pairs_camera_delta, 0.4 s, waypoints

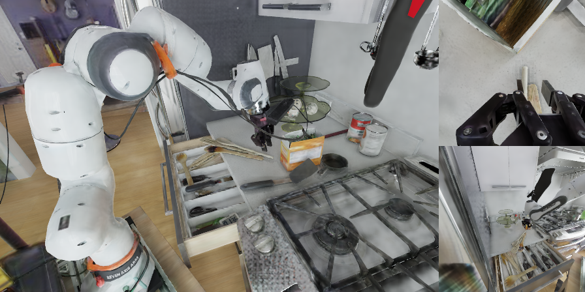R 193 1 876, 29 80 52, -62 58 -54, 32. Camera 590, -10 -82 -57

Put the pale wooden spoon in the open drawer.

position x=+17 y=+42 z=+34 rotation rx=+0.0 ry=-0.5 rz=-0.3 grip=-1
